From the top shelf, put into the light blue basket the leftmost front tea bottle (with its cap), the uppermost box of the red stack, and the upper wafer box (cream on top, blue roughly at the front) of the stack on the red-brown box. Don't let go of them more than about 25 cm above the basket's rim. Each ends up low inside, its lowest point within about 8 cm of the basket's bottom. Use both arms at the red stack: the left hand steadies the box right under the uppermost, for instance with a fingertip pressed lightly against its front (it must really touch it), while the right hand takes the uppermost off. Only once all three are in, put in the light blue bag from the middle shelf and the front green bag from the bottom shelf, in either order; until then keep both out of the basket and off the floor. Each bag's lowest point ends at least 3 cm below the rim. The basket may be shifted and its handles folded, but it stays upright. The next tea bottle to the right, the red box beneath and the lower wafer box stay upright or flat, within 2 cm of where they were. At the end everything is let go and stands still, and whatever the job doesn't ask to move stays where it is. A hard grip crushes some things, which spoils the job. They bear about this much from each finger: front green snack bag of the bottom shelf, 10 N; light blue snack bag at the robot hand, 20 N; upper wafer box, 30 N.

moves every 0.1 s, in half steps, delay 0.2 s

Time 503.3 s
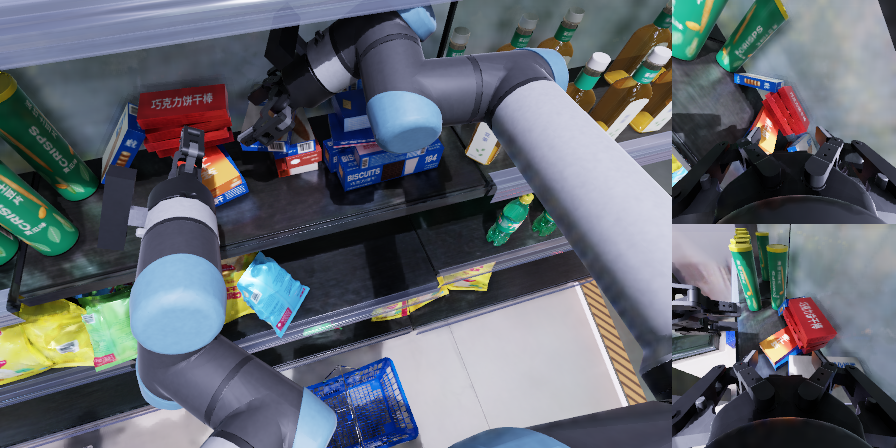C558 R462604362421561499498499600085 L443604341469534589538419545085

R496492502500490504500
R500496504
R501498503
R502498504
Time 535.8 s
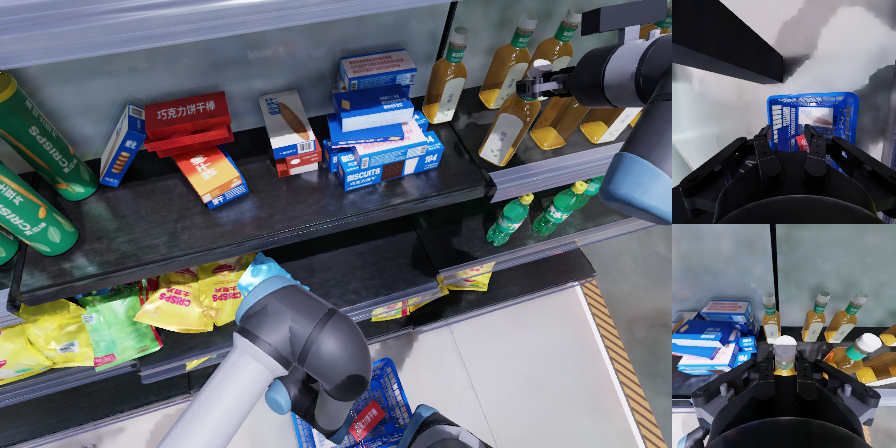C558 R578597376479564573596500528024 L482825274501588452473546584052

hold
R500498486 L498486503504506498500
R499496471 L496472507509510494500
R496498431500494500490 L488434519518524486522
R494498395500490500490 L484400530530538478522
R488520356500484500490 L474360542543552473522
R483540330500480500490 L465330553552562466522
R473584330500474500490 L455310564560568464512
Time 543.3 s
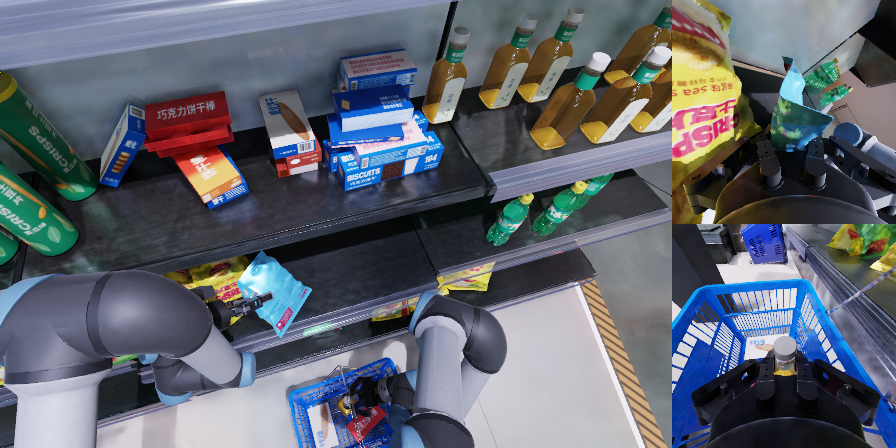C558 R509868289425564486482500598024 L454732338574541554562427471046

R502492504500500500527 L484440481
R507484504500500500512 L476434478
R514460504 L474442477
R522440507 L475450480
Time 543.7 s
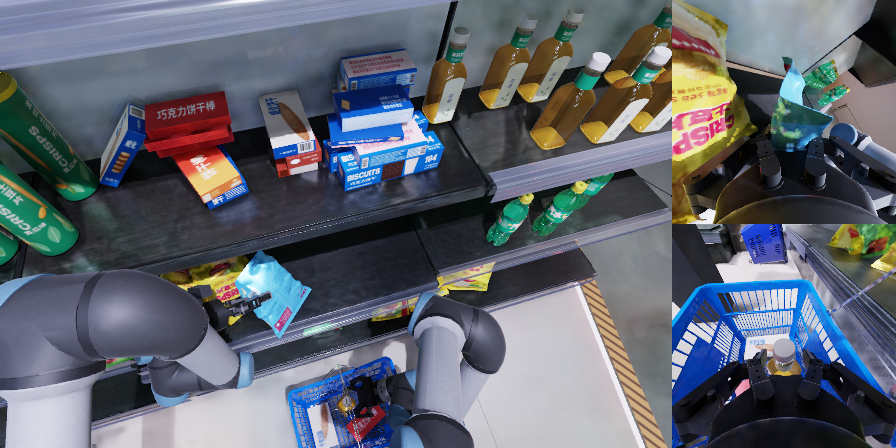C558 R509868289424564486483500598057 L453727336574541553562427472046

R533410511 L481464486
R541386514 L486474492
R552358516 L492482495
R559336515 L495488497
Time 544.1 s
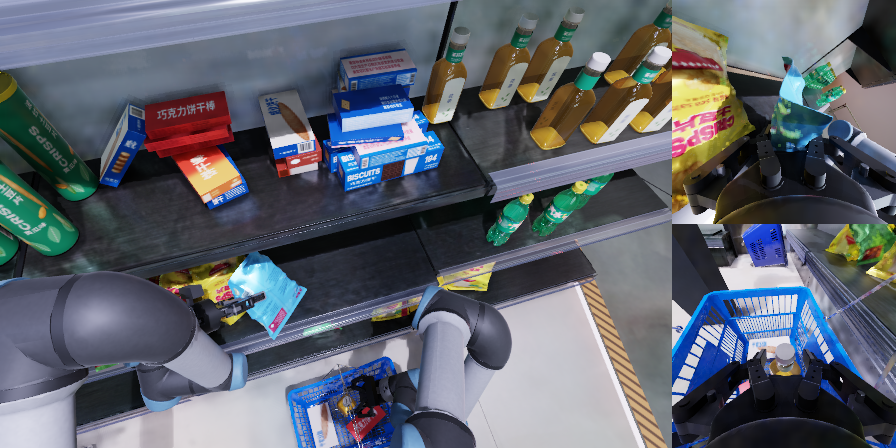C558 R511861289424564486482501598058 L450722334574541553562427472046

R563318516 L497490498
R568308516 L497490498
R566312515 L498492499
R564320514 L498494499
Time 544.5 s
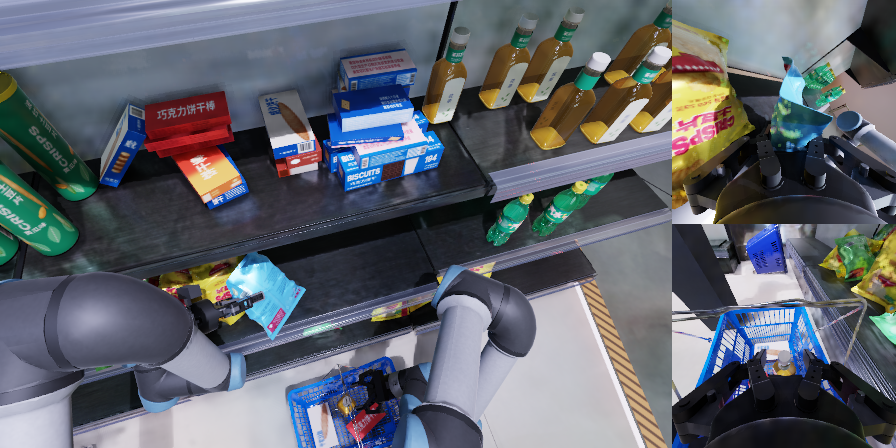C558 R518841291424564486483501598058 L450721334574541553562427472046

R552352511
R541382509
R529422506
R518452504
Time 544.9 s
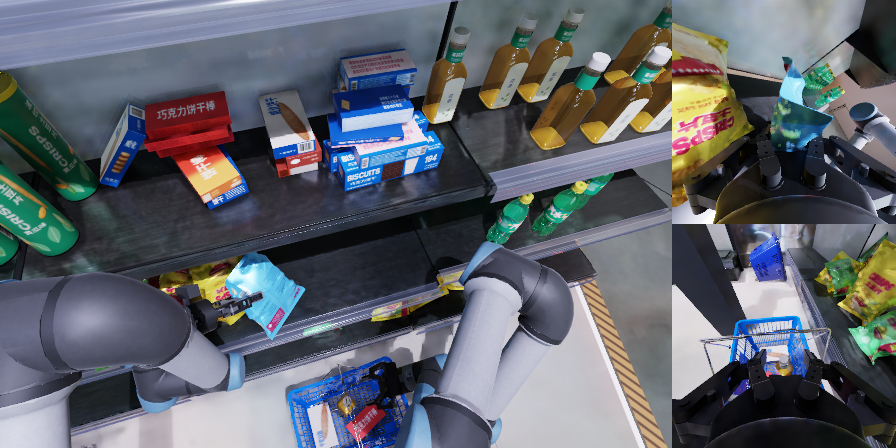C558 R524821292424564486483500598058 L450720334574541554562427471046

R511474505
R508486505
R507492504
R505496503
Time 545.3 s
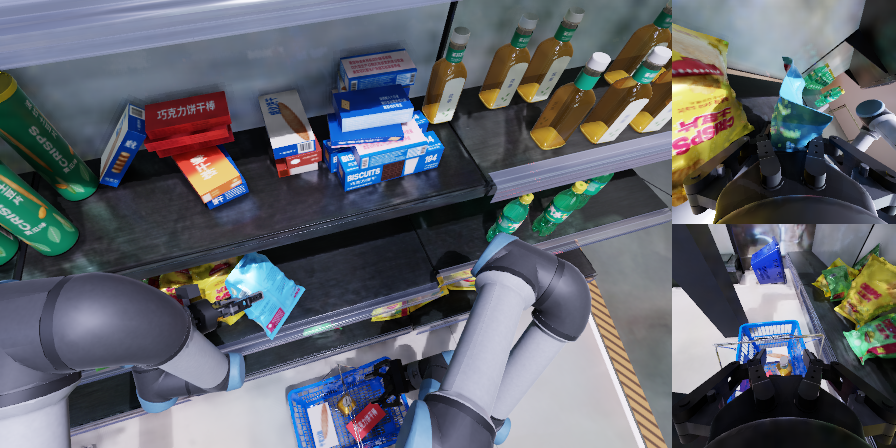C558 R526816293424564486483500598058 L450720334574541554562427471046

R505498503
hold
hold
hold
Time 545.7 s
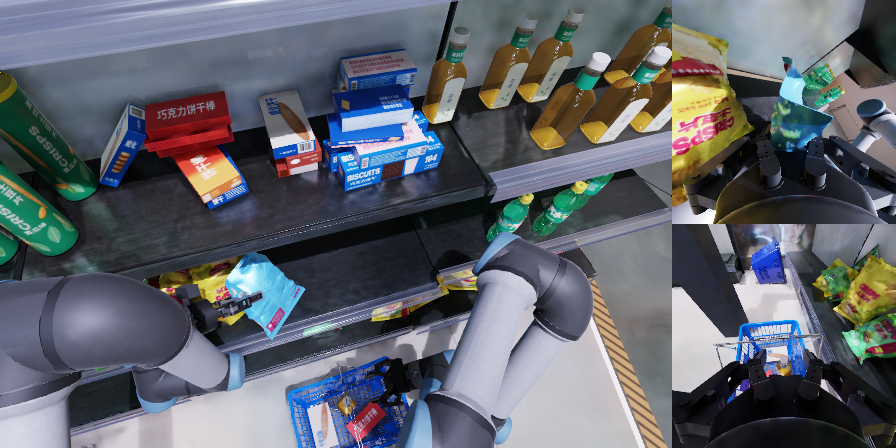C558 R527815293425564486482500598058 L450720334574541554562427471046

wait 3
R495504511496508500500 L507502488497500501500
R495508523493516500500 L516504475493500500500
R488520561483534504527 L537510441482498498500
R482530593475548506527 L554514409472498496500
R473538634469562509527 L574522374460496496500
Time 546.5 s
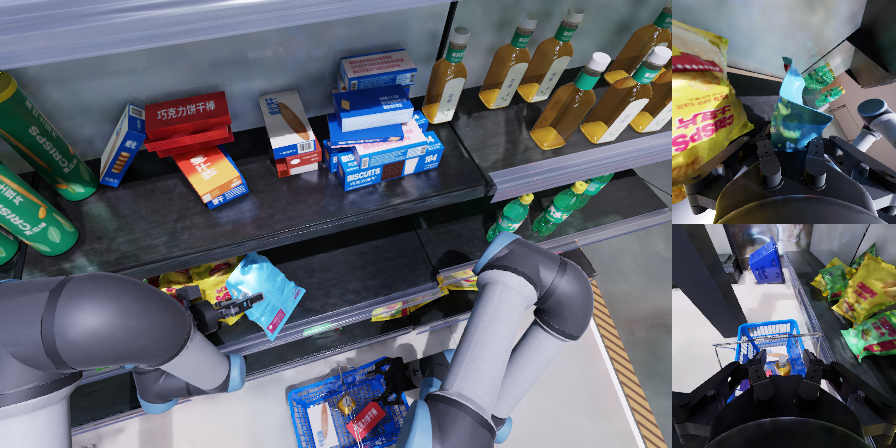C558 R527816295424564488487502599058 L451721332574542553562426473046

R469544664464572513527 L587532349452496498500
R463544682462574516513 L594550333445494506500
R459544691462572519500 L598568323439492511500
R454542688463568522500 L596590322433490520500
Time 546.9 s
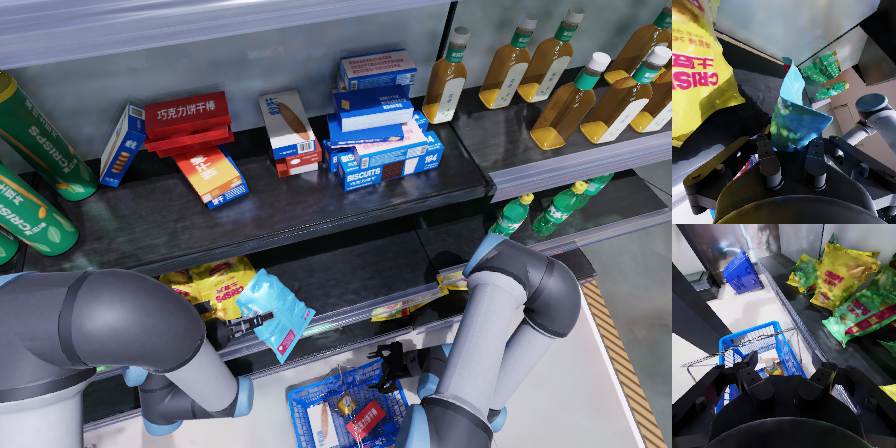C558 R524821315420560503517517597085 L461726314573552545562422490046

R451542681464564524500 L594612323430488525500
R449538659465556526500 L586634335428486533500
R447536639468550525500 L579652346427484537500
R455528604475538522500 L567670365430482541500
